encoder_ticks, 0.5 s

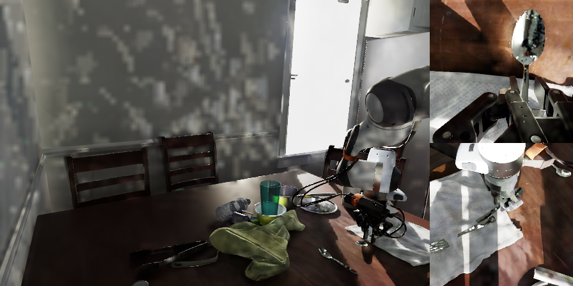R joints -34 44 -26 -110 34 147 29, 535 297 16, 1 0 -100, 36 93 1, 26. Camera -574 190 586, 78 59 -22, 60 -80 2
1662,2548,1750,793,2440,3716,2373,26

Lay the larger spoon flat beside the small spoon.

1663,2543,1750,787,2440,3716,2373,23
